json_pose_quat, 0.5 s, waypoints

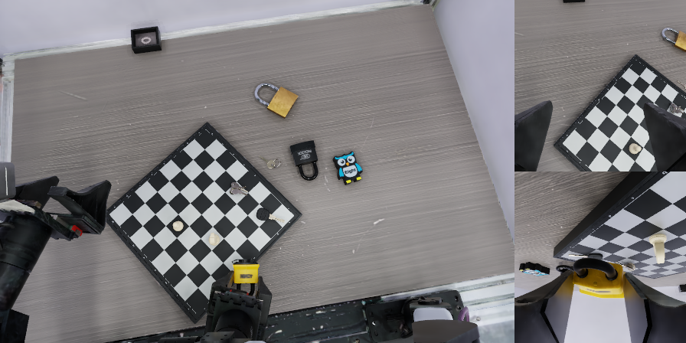R 123 27 102, 31 -12 -94, 34 94 -1, 48. L 317 257 246, 90 -30 -32, -26 -95 17, 87. Camera 152 0 755, 26 -4 -96, -16 -99 0
{"right": {"position": [0.123, 0.027, 0.102], "rotation": [0.167, 0.171, 0.971, -0.032], "gripper": 0.048}, "left": {"position": [0.317, 0.257, 0.246], "rotation": [0.148, 0.810, -0.058, 0.564], "gripper": 0.087}}

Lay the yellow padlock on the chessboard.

{"right": {"position": [0.124, 0.086, 0.078], "rotation": [0.186, 0.073, 0.980, -0.020], "gripper": 0.005}}
